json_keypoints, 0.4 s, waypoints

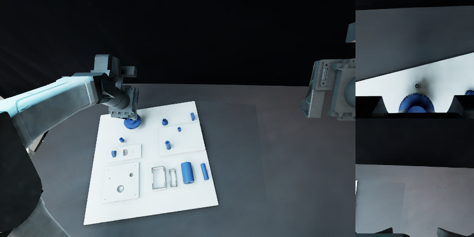R 342 -253 233, 74 -1 -67, -1 -100 0, 73. L 429 248 59, 46 0 -89, -4 -100 -2, 30. Camera 90 9 561, 56 12 -82, 7 -99 -9
{"right": {"points": [252.7, -252.2, 313.7, 342.0, -206.8, 232.8, 341.1, -300.0, 233.2]}, "left": {"points": [373.2, 248.1, 165.6, 427.8, 223.2, 58.8, 430.0, 273.0, 59.9]}}

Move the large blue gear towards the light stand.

{"right": {"points": [252.7, -252.2, 313.3, 341.8, -206.7, 232.3, 341.0, -300.0, 232.7]}, "left": {"points": [380.6, 247.0, 145.0, 432.5, 237.1, 36.8, 433.2, 257.1, 37.1]}}
